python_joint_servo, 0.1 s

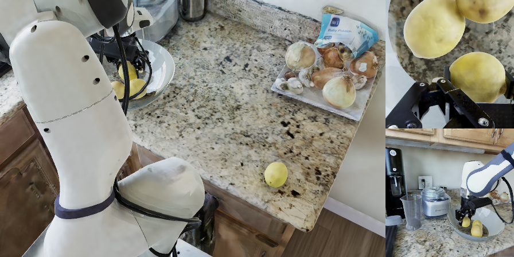R joints 65 32 -28 -110 21 138 15, 487 390 37, 0 -1 -100, -18 98 -1, 62. Camera -168 -206 846, 54 31 -78, 49 -87 0
arm.servo_j([1.140, 0.556, -0.490, -1.920, 0.363, 2.412, 0.259])
arm.gripper.move(0.062)

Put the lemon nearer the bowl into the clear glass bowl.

arm.servo_j([1.141, 0.551, -0.490, -1.921, 0.363, 2.407, 0.260])
arm.gripper.move(0.028)
